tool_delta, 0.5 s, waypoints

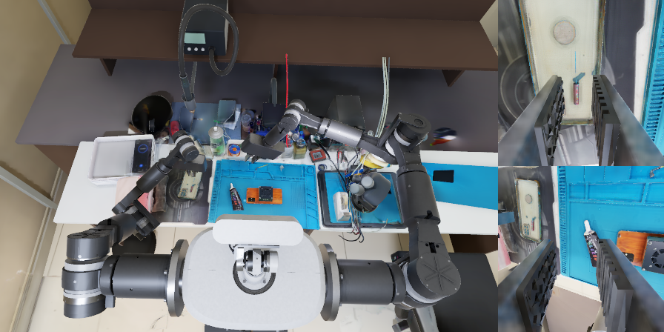R 27 1046 599, -43 90 3, 90 43 -2, 24. L -225 1177 601, 1 100 1, 99 0 -17, 17. Camera 1270, 2 88 48, 100 -2 0

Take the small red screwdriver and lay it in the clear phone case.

done
